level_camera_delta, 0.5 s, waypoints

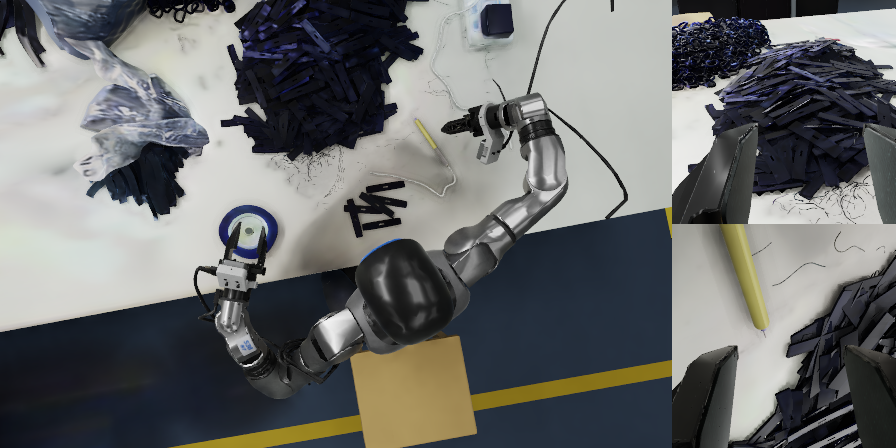R 265 1023 274, -62 78 1, -75 -59 -30, 39. L -153 869 39, 19 4 98, 98 -1 -19, 40. Camera 1112, 1 100 6, 100 -1 0

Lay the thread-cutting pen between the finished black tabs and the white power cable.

done
